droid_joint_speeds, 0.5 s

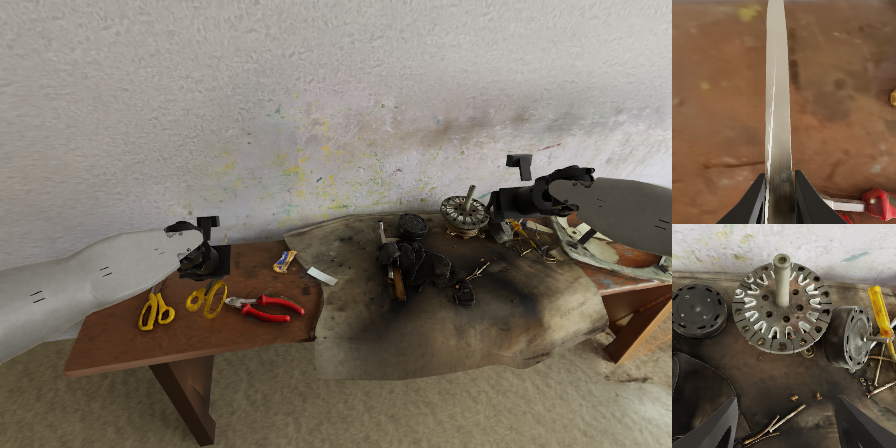R joints -76 -59 89 89 -104 -33 -29, 750 -327 196, 66 8 -74, 11 -99 0, 59. L joints 69 61 -90 -94 119 30 -45, 659 337 86, 46 3 -89, 8 -100 0, 18. Torso joints -625. Base. Camera 154 61 693, 74 0 -67, 0 -100 0

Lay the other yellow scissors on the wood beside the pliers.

[0.00, 0.00, 0.00, 0.00, 0.00, 0.00, 0.00, 0.34, -0.06, 0.08, -0.04, 0.10, -0.12, -0.02, 0.18, 1.00, 0.000, 0.000, 0.000, 0.000]
